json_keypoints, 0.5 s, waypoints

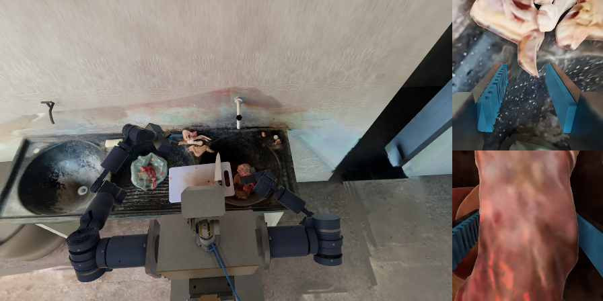R 470 -220 -109, 44 22 -87, 26 -96 -10, 68. L 635 195 58, 31 -53 -79, -88 -47 -3, 32. Camera -185 -44 1234, 53 -3 -85, -6 -100 0
{"right": {"points": [417.8, -245.7, -4.3, 458.6, -177.8, -104.5, 481.9, -262.1, -113.7]}, "left": {"points": [597.3, 258.7, 152.5, 612.2, 182.6, 57.4, 657.6, 207.0, 58.9]}}

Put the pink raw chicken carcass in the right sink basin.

{"right": {"points": [416.4, -246.5, -10.6, 461.6, -195.7, -112.9, 475.8, -246.6, -118.2]}, "left": {"points": [597.0, 258.2, 152.8, 612.0, 182.6, 57.2, 657.7, 207.1, 59.0]}}
